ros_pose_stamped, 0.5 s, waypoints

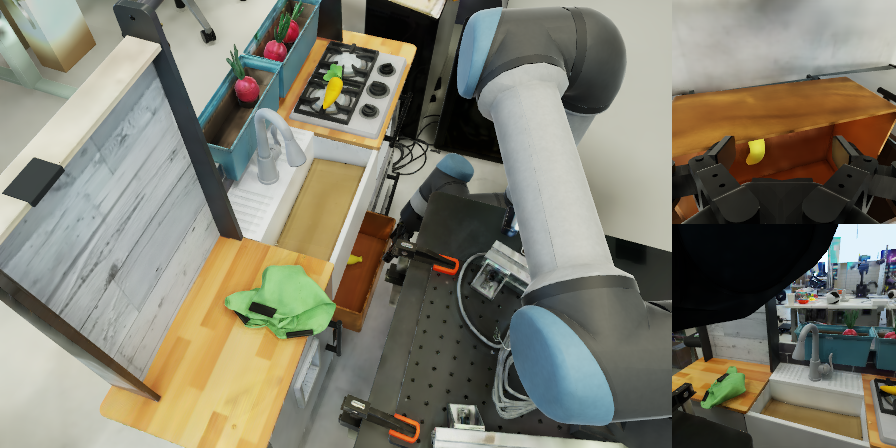R 421 -335 157, 34 33 -88, -6 94 33, 85. Camera 314 304 1227, 20 -51 -83, -93 -37 0
pose: {position: {x: 0.4207, y: -0.3346, z: 0.1570}, orientation: {x: -0.003, y: 0.970, z: 0.170, w: 0.174}}
gripper: {position: 0.0848}

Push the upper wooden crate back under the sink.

pose: {position: {x: 0.4083, y: -0.3233, z: 0.1321}, orientation: {x: -0.002, y: 0.970, z: 0.172, w: 0.171}}
